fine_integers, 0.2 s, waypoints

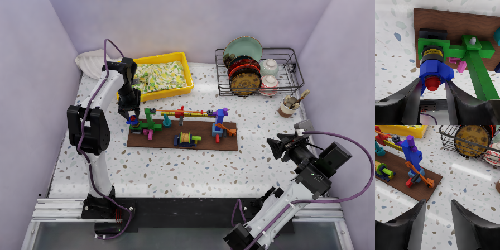R 194 -294 245, 88 42 -22, 44 -90 1, 36. L 355 234 114, 1 -2 -100, 7 -100 2, 34. Camera -159 8 966, 49 -1 -87, 0 -100 1
19411,-29411,24536,-22001,-5172,-17716,3566,35477,23376,11434,31215,1067,102,3432

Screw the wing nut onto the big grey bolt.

19411,-29397,24543,-21988,-5175,-17704,3650,35551,23743,11132,31064,-3963,-179,2164
